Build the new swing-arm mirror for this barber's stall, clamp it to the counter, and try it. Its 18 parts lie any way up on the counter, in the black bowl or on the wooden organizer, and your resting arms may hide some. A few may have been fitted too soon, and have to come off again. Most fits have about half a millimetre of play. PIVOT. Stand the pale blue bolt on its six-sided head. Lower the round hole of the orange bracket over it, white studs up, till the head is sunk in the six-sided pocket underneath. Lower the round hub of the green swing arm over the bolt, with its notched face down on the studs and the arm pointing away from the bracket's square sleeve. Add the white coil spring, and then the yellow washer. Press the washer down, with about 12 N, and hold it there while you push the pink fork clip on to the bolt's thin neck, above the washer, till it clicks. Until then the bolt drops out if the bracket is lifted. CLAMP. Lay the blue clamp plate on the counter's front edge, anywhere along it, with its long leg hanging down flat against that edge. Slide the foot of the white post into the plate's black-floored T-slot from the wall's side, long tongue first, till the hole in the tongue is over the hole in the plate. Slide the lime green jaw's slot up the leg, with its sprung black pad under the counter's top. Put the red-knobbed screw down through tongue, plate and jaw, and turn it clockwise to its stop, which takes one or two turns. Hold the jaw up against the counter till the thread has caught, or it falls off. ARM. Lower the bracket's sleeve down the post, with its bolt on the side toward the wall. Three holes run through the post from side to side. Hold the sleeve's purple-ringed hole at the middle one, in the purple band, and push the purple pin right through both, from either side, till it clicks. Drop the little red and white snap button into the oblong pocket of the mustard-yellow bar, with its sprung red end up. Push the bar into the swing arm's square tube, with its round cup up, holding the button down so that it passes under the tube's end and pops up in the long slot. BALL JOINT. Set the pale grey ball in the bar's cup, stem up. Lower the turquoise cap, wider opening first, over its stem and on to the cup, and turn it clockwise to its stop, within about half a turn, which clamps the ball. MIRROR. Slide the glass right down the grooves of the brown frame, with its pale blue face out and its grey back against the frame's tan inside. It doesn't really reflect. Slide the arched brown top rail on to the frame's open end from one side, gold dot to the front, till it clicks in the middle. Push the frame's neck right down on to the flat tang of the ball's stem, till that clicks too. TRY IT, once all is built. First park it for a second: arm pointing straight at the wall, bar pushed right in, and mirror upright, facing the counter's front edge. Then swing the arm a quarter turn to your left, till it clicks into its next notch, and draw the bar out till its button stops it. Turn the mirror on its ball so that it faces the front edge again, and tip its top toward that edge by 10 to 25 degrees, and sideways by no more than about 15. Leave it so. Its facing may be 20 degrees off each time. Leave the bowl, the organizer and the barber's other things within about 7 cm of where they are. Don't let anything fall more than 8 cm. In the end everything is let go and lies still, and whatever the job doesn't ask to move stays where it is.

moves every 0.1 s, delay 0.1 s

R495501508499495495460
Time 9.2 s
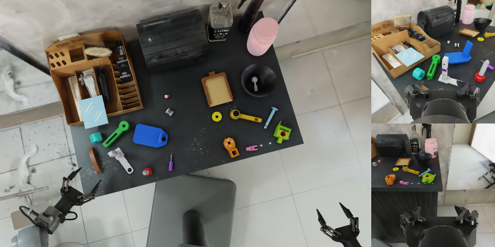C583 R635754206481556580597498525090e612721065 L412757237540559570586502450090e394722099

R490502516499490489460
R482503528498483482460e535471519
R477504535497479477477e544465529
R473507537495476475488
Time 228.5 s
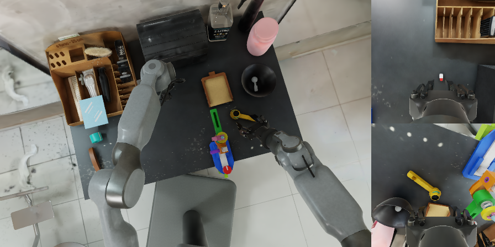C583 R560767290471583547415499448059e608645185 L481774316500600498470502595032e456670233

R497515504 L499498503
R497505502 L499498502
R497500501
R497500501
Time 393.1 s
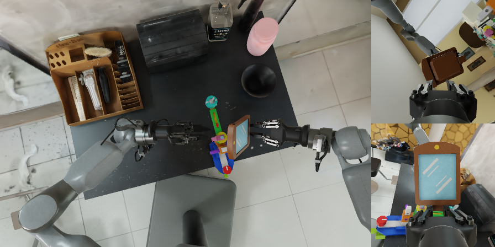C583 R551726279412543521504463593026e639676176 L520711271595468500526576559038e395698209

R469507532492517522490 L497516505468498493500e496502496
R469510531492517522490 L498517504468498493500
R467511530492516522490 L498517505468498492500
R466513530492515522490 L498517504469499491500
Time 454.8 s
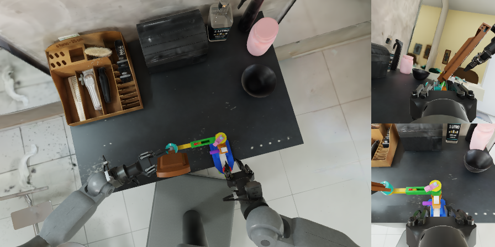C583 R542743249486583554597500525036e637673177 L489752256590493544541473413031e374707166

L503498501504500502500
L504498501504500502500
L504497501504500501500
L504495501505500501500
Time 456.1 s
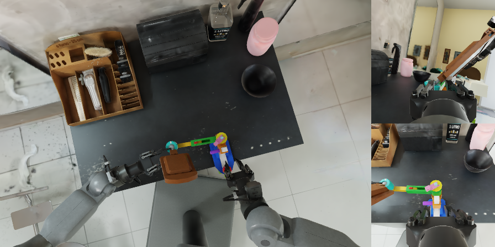C583 R542743249486583554597500525036e637673177 L490752257589493544542481411031e375707167

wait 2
L499501499502500501500
L498503498504500502500
L496504499505500502500
L494506499504499502500
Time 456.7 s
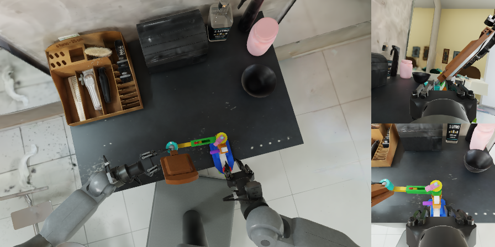C583 R542743249486583554597500525036e637673177 L490751256590492543542487410031e375707166

L494507500504499503500
L494507499504499503500
L492506499507502505500
L491506498510504507500
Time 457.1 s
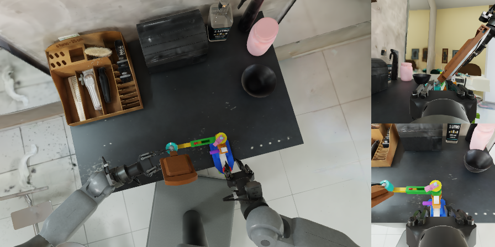C583 R542743249486583554597500525036e637673177 L489753255591492541541497409031e374707166

L490504500511505508500
L490503500511505508500
L492502502513506509500
L495502503513507510500
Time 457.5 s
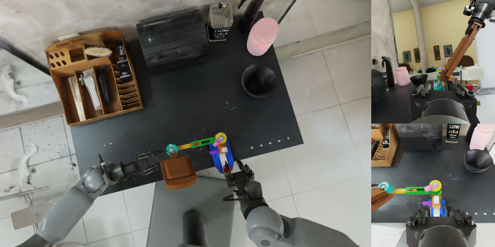C583 R542743249486583554597500525036e637673177 L486753254595496531531518407031e375707166

L497500505513507510500
L497500504514506509500
L496500504514506509500
L496501504513507510500
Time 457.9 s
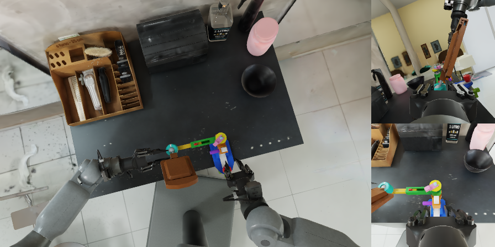C583 R542743249486583554597500525036e637673177 L486752255598504521518541410031e375706169

L497500504513507510500
L497500505514507509500
L497501503508504506500
L497502503
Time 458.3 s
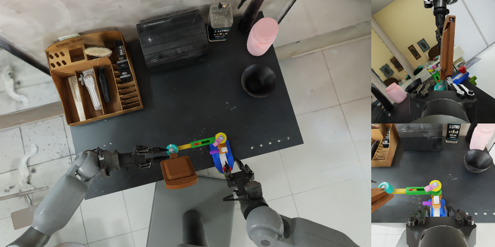C583 R542743249486583554597500525036e637673177 L486751255598512513504557418031e375706171

L497504501
L497504501
L497504501
L498503501
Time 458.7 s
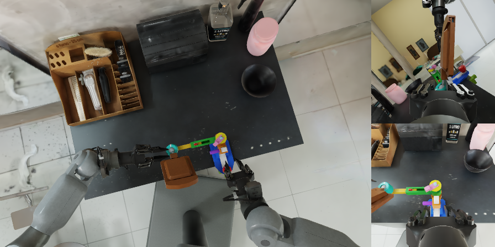C583 R542743249486583554597500525036e637673177 L486751256598512513503557418031e375706171

L499503500
L499502500
hold
hold
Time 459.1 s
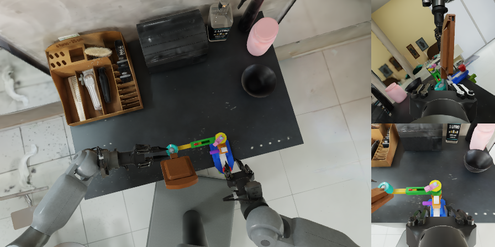C583 R542743249486583554597500525036e637673177 L485751256598513513503557418031e375706171

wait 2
L499502500495499498531
L497505500491497496531
L496509500487497496521
L496510500485497495506
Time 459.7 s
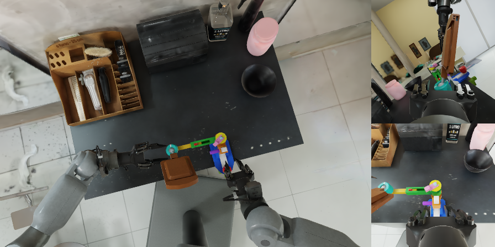C583 R542743249486583554597500525036e637673177 L484753256598510515509547412061e375706171

L498511502482496494500
L500514501480495493500
L503514501480495493500
L504514501479495493500
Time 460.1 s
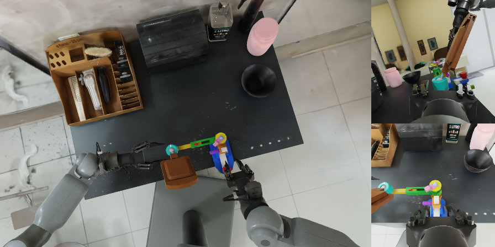C583 R542743249486583554597500525036e637673177 L484758257598505520519519404062e376706173

L509510502486497495500
L512507502492499497500
L514502503496500499500
L513501503
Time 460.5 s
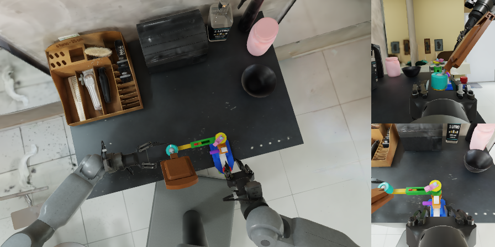C583 R542743249486583554597500525036e637673177 L488761258597503523522504403062e377706177

L512500502
L510500501
L506500500
L503499499
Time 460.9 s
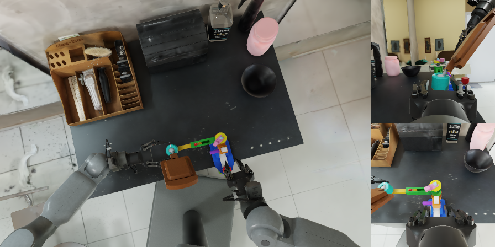C583 R542743249486583554597500525036e637673177 L491761259597503522522503403062e378706180

L502499499
L502499499
L502499499
hold
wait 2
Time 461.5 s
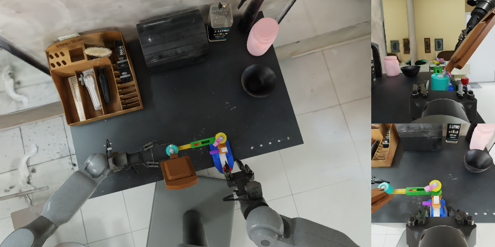C583 R542743249486583554597500525036e637673177 L491761258597503522522503403062e378706180

hold
L500500500501500500468
L500500500500500500468
L500500500500500500477
L500500500500500500486
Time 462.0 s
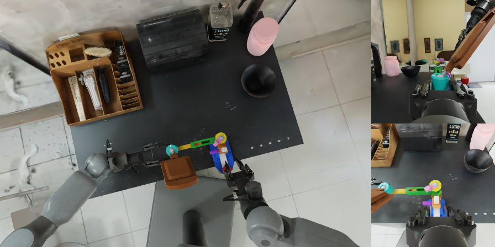C583 R542743249486583554597500525036e637673177 L491761259597503522522504403045e378706180

L500500500500500500486
L500500500500500500486
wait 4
L500500500500502500490
L500500500500504500490
L500500501501504500490
L500500499501505500490
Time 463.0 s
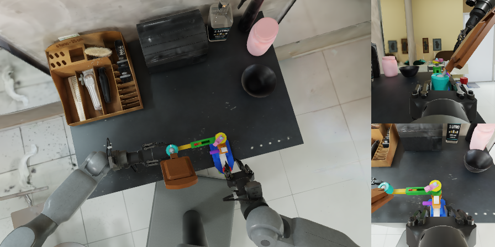C583 R542743249486583554597500525036e637673177 L491761259598503519519504402045e378706181

L500500500500500500490
L500500500500500500490
hold
hold
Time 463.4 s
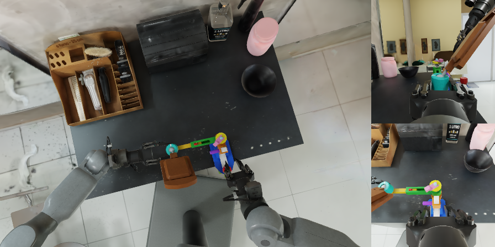C583 R542743249486583554597500525036e637673177 L491760259598503518518504402045e379706182

hold
hold
L500500499500501500514
L500500499500501500514
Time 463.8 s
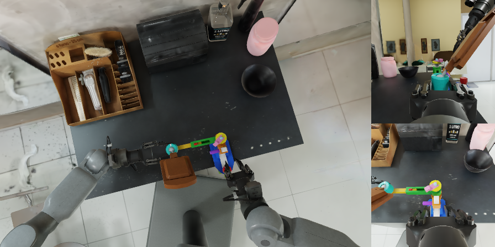C583 R542743249486583554597500525036e637673177 L491761259598503518517504402047e379706183

L500500500500500500511
hold
hold
hold
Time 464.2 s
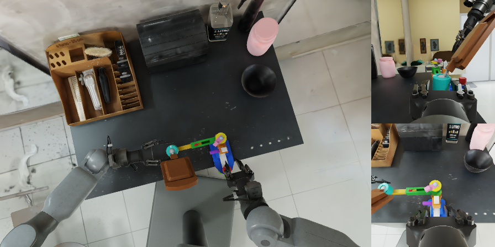C583 R542743249486583554597500525036e637673177 L491760259598503517517504402058e379706182

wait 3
L496500500
L492500499
L488499498
L486499498
L487495497508500502500
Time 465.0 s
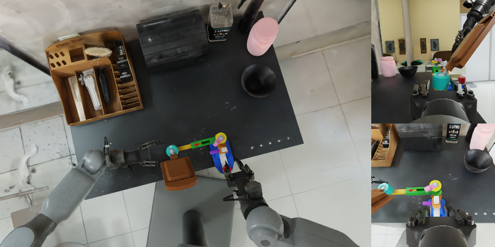C583 R542743249486583554597500525036e637673177 L487761258598503517517504402058e378706179

L490491494515501505500
L496486492522502507500
L500483490526503508500
L504483490524503507500
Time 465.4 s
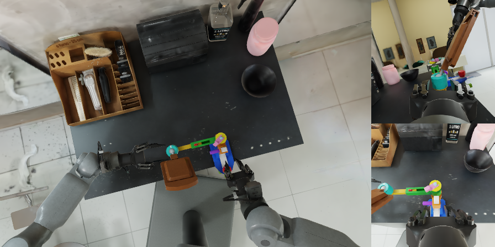C583 R542743249486583554597500525036e637673177 L484757255598509517513534407058e376706172

L507484492522502506500
L509487493519502505478
L507488493516502505478
L504493495508501503485
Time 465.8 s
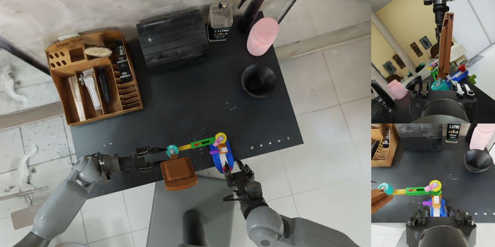C583 R542743249486583554597500525036e637673177 L486753252598513517506559420040e375706166

L502496498
L501500500
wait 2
L506501499501499499500
L512502498501498499500
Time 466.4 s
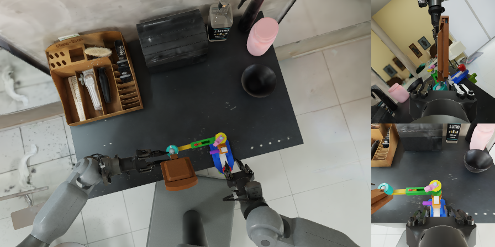C583 R542743249486583554597500525036e637673177 L487751253597512519508562422037e374707165

L515503496499499500494
L514503498499501500494
L512502500500501500495
L509503500
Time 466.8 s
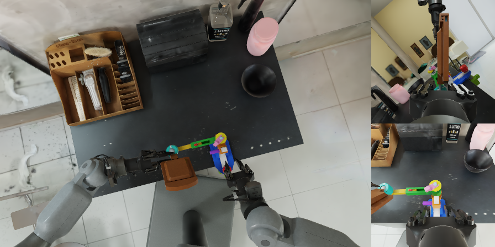C583 R542743249486583554597500525036e637673177 L492752253597512519508562422031e375706167

L504502500499500500491
L502502499499500500492
L501502499500500500494
L501501498
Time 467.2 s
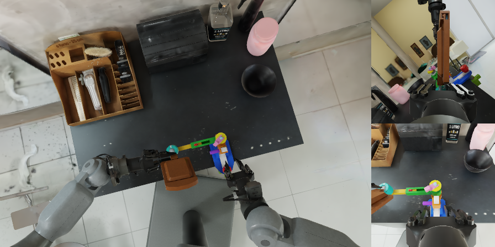C583 R542743249486583554597500525036e637673177 L493752253597512520509562422023e375706169

L501501498
hold
hold
L500501499500500500484
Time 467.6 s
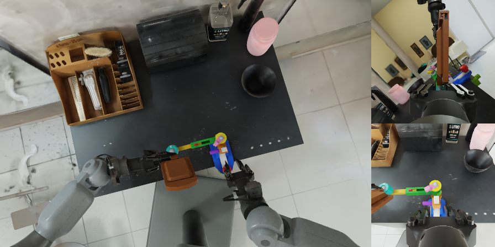C583 R542743249486583554597500525036e637673177 L493752253597512520508562422022e375706169

L500500500500500500484
L500500500500500500490
L500500500500500500490
L500500500500500500490
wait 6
R500500500500500500470 L500499501495500498490
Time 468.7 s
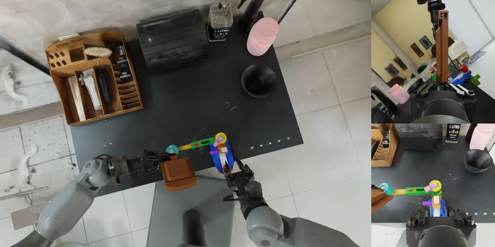C583 R542743249486583554597500525036e637673177 L493753253597512520508562422017e375706169

R500500500500500500470 L500498502491499495490
R493495497501497501479 L498498504489498495490
R487490493503495501500 L498499503489498495490
R471478487507488502500 L498498505490498495490
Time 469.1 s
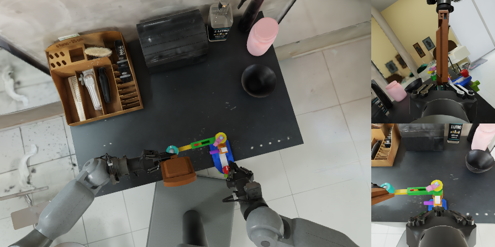C583 R540741247484582554596500528002e637672176 L493751253598508520514549414017e375706170

R457470482509482502500 L498499505489498495490
R451465481510480502500e493484497 L498499505489498495490
R449465483511480502500e491482499 L498499504489498495490
R447465488511479502505 L497499504489498495490
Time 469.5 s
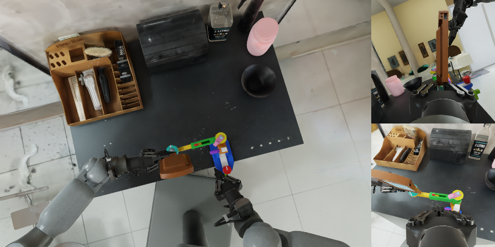C583 R522729241466574558585499552002e635669177 L493751255598503522519533408017e376706171

R446466490510479502500 L497499504489498495490
R447469499510480503500 L497499505489498495490
R448473506509481503500e482487515 L498500505489498495490
R460483510506487502500e482484511 L498500503494499497490
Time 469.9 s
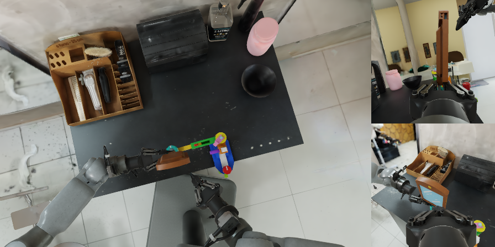C583 R499716239445563555566493575003e631665181 L492750256597499524524516404017e376706172

R473489514505492500500
R483495510502494500500
R489498507500497500500e491487499
R494499503e494486495
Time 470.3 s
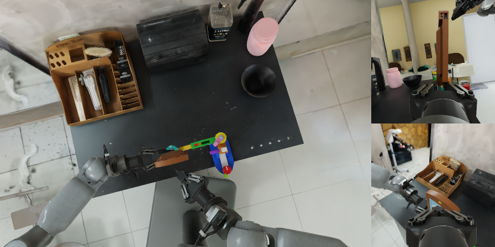C583 R491713243440561552559491580003e626662184 L492750256597499524524514404017e376706173

R499499502
hold
hold
hold
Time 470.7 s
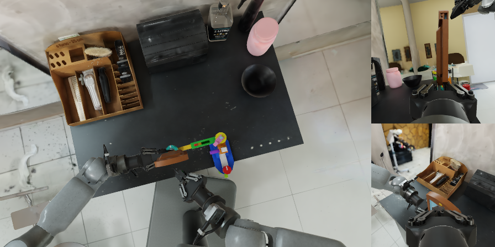C583 R491712244441561553559489580003e625659183 L492750256597499524524514404017e376706173

L500501501499499500490
L500501502498499500490
L500501502497500500490
L499501501497500500490
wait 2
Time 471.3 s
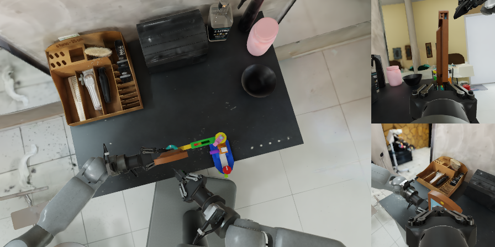C583 R491712244441561553559489580003e625659183 L491751257597500525525510404017e376706173

L500501500501500500490
L500501500503500501490
L500501500504500501490
L500501499504500501490
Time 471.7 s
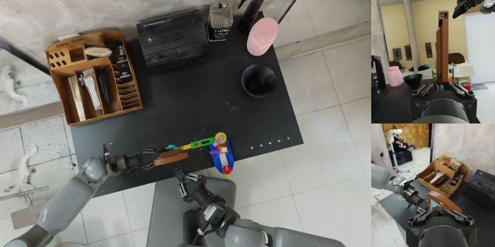C583 R491712244441561553559489580003e625659183 L491751257597500524524514404017e376706173

hold
L500501499502500501490
hold
hold
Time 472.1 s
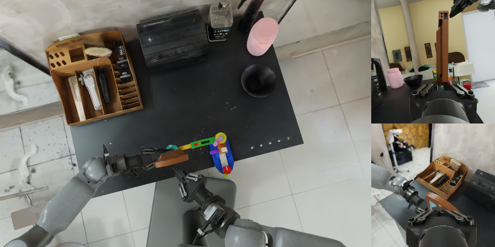C583 R491712244441561553559489580003e625659183 L491751257597500524524517404017e376706173

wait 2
R500501502
R499502503
R499503504
R499504503e496487491
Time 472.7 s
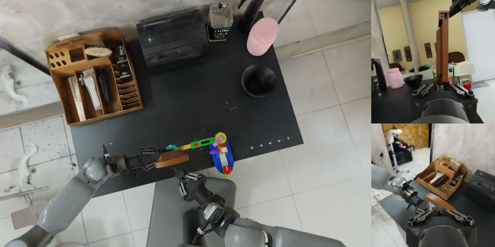C583 R491713245440561553559489580003e624658183 L491751257597500524524517404017e376706173

R500503504e495483488
R502502505
R501501504
hold
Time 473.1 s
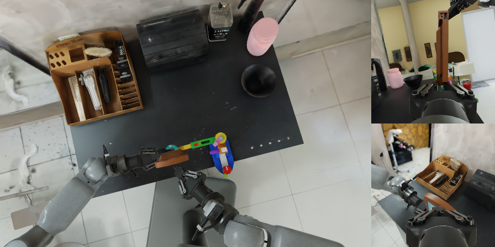C583 R491714246440561552559490580003e623655181 L491751256597500524524517404017e376706173

hold
hold
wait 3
L500500500500500500506
hold
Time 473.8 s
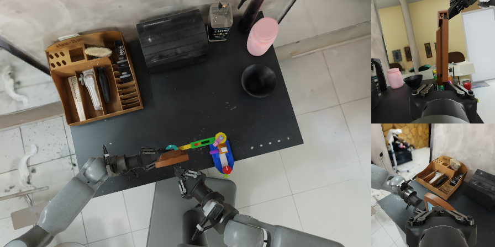C583 R491714246440561553559489580003e623655181 L491751256597500524524517404017e376706173

hold
hold
hold
L500500500500500500514
hold
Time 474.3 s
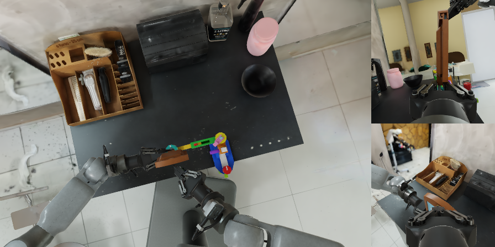C583 R491714246440561553559489580003e623655181 L491751257597500524524517405020e376706173

hold
L501500500500500500491
L501500500500500500489
L501499500500500500492
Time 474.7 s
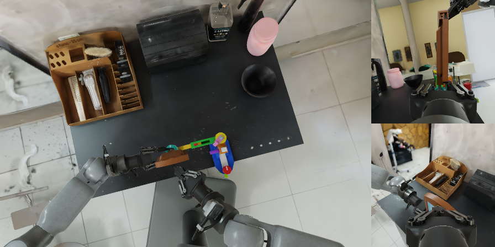C583 R491714246440561553559489580003e623655181 L491751257597500525524517405021e376706173

hold
hold
hold
hold
L500500500500500500517
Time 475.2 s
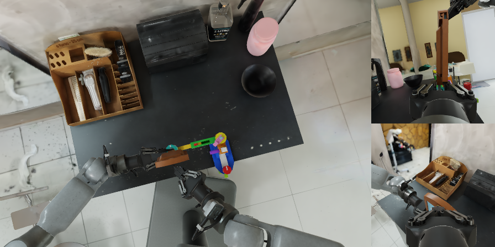C583 R491714246440561553559489580003e623655181 L491751257597500525524517405020e376706173

L500500500500500500517
L500500500500500500513
hold
hold
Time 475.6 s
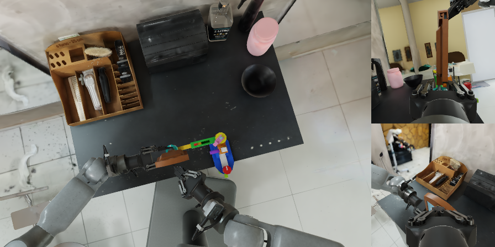C583 R491714246440561553559489580003e623654181 L491751257597500525524517405037e376706173

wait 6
R500500499
hold
hold
Re497488489
Re496485487
R501500499
R500500498
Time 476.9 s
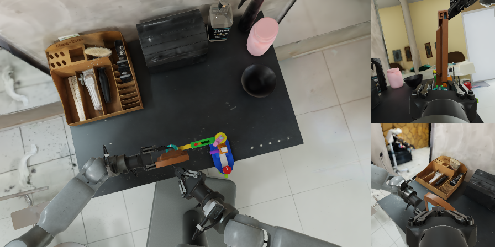C583 R491714246441561553560489580003e622651179 L491751257597500525524517405037e376706173

hold
Re495486488
Re495484486
R502500500
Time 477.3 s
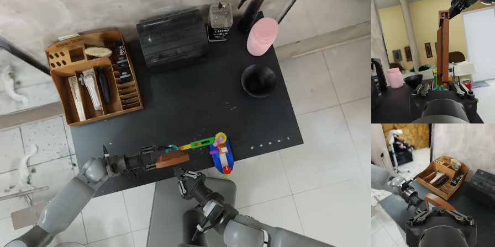C583 R491714246441561553560489580003e621650177 L491751257597500525524517405037e376706173

hold
hold
R500500499e496489489
Re495488488
